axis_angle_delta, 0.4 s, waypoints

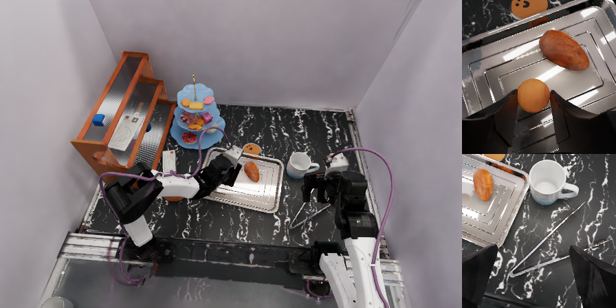R 215 -271 207, 83 18 -53, 22 -98 0, 91. L 320 22 73, 75 -41 -52, -49 -87 -1, 42. Camera -198 8 973, 56 2 -83, 7 -100 2

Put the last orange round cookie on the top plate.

right position: 0.0 0.0 0.0; gripper: 9.1
left position: -0.4 1.0 2.4; rotation: 0.34 0.47 -0.81 4.1; gripper: 3.8
